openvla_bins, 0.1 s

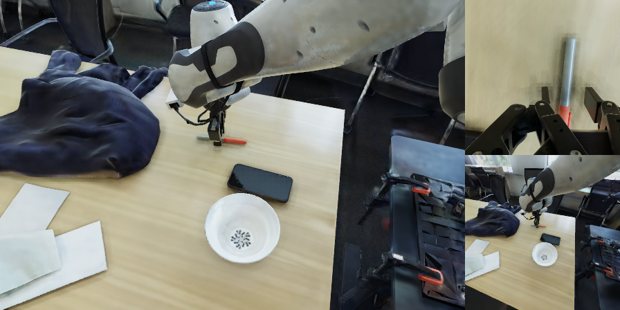R -37 -51 790, 0 66 75, 13 -74 65, 44. Camera 578, 0 -66 -75

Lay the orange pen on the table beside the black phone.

128 128 128 128 128 128 128
